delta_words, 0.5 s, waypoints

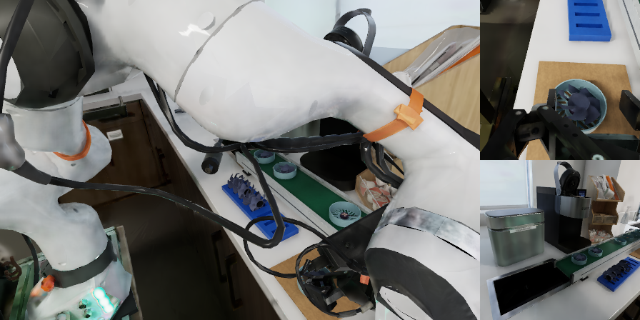R 108 437 357, -38 59 71, 88 -1 48, 64. Camera 488, -5 48 88, 100 10 0

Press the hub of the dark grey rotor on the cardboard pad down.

R left 7 up 7 away 4 tipnear 35 tipright 18 close 56
